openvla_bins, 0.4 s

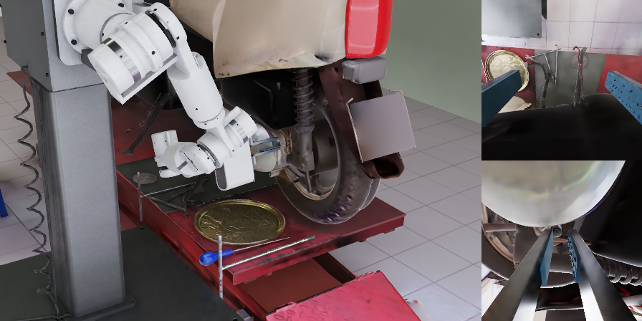R 85 -44 1914, 80 -22 56, -16 -98 -15, 16. L -305 -288 2149, -2 93 37, -58 -31 75, 94. Camera 1036, 0 -91 -41

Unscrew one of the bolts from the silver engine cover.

128 127 131 148 121 143 42 128 128 128 128 128 128 255
